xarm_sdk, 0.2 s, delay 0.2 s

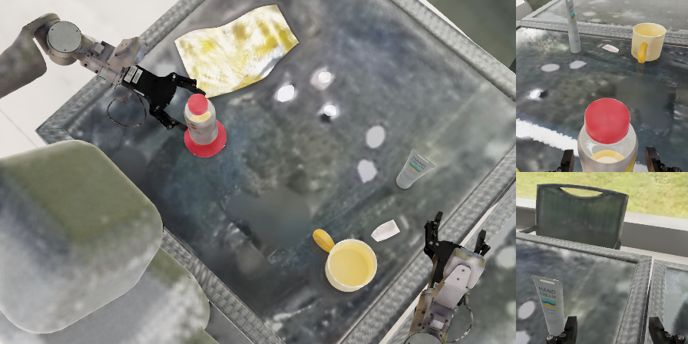R 464 -331 198, 92 27 -29, 28 -96 0, 70. L 344 193 134, 25 -91 -34, -96 -27 1, 70. Camera 51 -226 1322, 23 19 -96, 65 -76 0
right.set_servo_cartesian([464.1, -331.0, 197.6, -179.3, -73.3, 15.4])
right.set_gripper_position(850)
left.set_servo_cartesian([344.3, 193.4, 134.4, 179.1, -70.3, -73.6])
left.set_gripper_position(844)

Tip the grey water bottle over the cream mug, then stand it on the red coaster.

left.set_servo_cartesian([331.7, 243.0, 194.3, 180.2, -69.7, -74.7])
left.set_gripper_position(850)
